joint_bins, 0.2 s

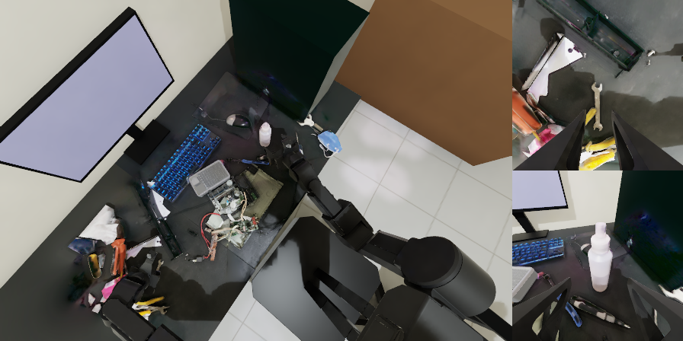R joints -11 4 -7 -96 0 -8 38, 522 -317 129, 91 -25 -34, -27 -96 0, 84. L joints 61 -28 -39 29 8 -76 -44, 570 348 58, 9 -10 -99, -94 -33 -5, 37. Camera 381 -26 961, 15 -19 -97, -78 -63 0

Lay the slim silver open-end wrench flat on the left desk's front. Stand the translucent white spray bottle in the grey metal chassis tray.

128 128 128 128 128 128 128 216 128 128 128 128 127 128 129 95
